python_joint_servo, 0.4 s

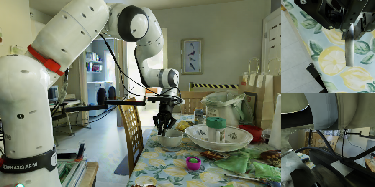R joints 17 43 31 -95 -25 107 10, 427 377 90, -26 -32 -91, 74 -67 2, 15. Camera 269 -479 375, 7 99 -9, 100 -7 -3
arm.servo_j([0.295, 0.752, 0.542, -1.652, -0.430, 1.869, 0.169])
arm.gripper.move(0.015)

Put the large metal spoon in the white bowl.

arm.servo_j([0.310, 0.770, 0.528, -1.632, -0.411, 1.869, 0.152])
arm.gripper.move(0.000)
